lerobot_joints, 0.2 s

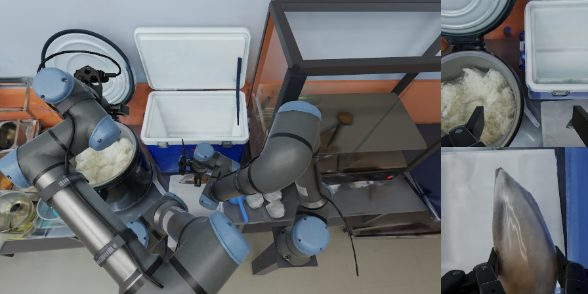R joints -25 -116 -125 -18 90 -24, 336 112 153, 7 17 -98, 100 -4 7, 54. L joints -45 -52 -110 -84 71 41, 368 371 619, 49 3 -87, 0 -100 -4, 88. Camera -164 24 1234, 54 -3 -84, -3 -100 2
{"right_j1.pos": -24.6, "right_j2.pos": -116.1, "right_j3.pos": -125.5, "right_j4.pos": -17.6, "right_j5.pos": 90.4, "right_j6.pos": -23.5, "right_grip.pos": 62, "left_j1.pos": -44.8, "left_j2.pos": -52.5, "left_j3.pos": -110.4, "left_j4.pos": -84.0, "left_j5.pos": 71.4, "left_j6.pos": 41.1, "left_grip.pos": 100}

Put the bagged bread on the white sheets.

{"right_j1.pos": -24.3, "right_j2.pos": -126.6, "right_j3.pos": -124.0, "right_j4.pos": -8.7, "right_j5.pos": 90.0, "right_j6.pos": -21.6, "right_grip.pos": 62, "left_j1.pos": -44.8, "left_j2.pos": -52.5, "left_j3.pos": -110.4, "left_j4.pos": -84.0, "left_j5.pos": 71.4, "left_j6.pos": 41.1, "left_grip.pos": 100}
